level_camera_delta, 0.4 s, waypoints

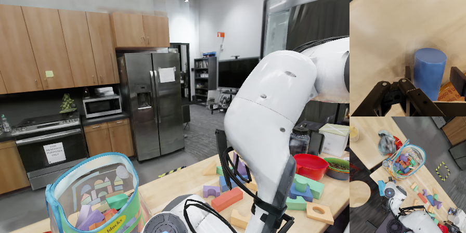R -97 562 262, -19 96 21, -98 -20 3, 58. Camera 585, -2 28 96, 100 7 0

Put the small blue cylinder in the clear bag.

R502503497500499500499
